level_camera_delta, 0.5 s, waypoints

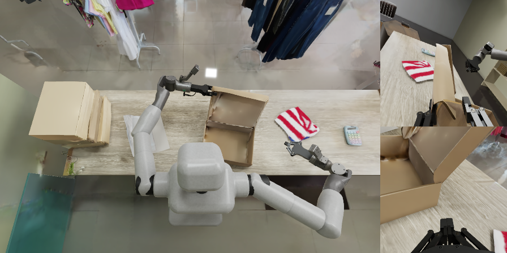R 534 1028 270, -71 32 62, 58 -22 78, 0. L 138 925 541, 98 1 -19, -16 -48 -86, 37. Camera 1222, 0 94 34, 100 0 0

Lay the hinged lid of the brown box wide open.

R500500500500500500501 L504513517490500503498
